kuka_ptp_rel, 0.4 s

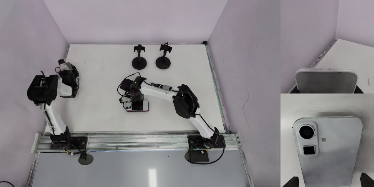R joints 59 134 114 -68 -1 -29, 230 -3 44, -1 2 -100, 100 -3 -1, 86. L joints 2 121 44 65 -25 -6, 492 481 85, 88 43 -18, 44 -90 1, 63. Camera -150 -24 948, 45 1 -89, -1 -100 -1

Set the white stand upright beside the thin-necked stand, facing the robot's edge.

R: PTP_REL {A1 -0.03, A2 -1.00, A3 6.30, A4 -7.19, A5 -0.08, A6 0.03}
R: GRIP(86.0)
L: PTP_REL {A1 -0.13, A2 0.20, A3 -0.04, A4 0.98, A5 -0.40, A6 0.03}
L: GRIP(22.4)
